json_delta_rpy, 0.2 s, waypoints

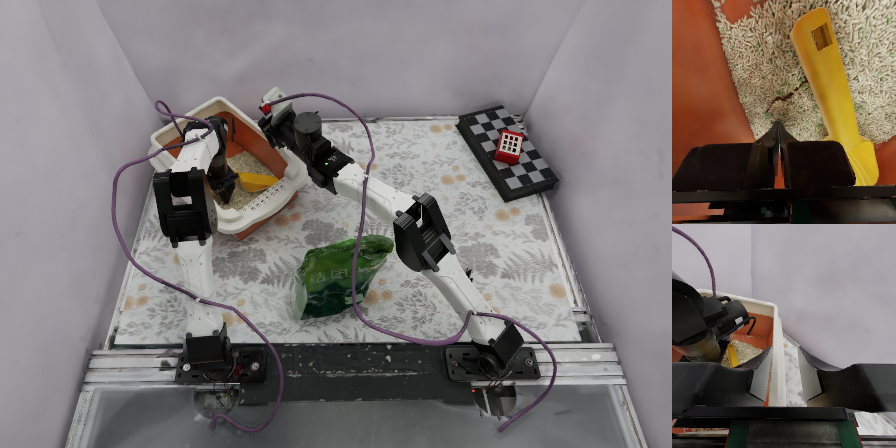R 542 206 235, 74 67 3, 65 -72 24, 38. L 453 355 21, 4 23 -97, 67 -73 -14, 0. Camera -178 34 940, 51 1 -86, -1 -100 -1

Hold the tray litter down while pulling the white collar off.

{"right": {"position": {"x": 0.3, "y": 0.7, "z": -12.7}, "rotation": {"roll": -0.7, "pitch": 0.8, "yaw": 0.0}, "grip": 0.60}, "left": {"position": {"x": 2.8, "y": -0.9, "z": -11.9}, "rotation": {"roll": -1.0, "pitch": 0.0, "yaw": 0.7}}}
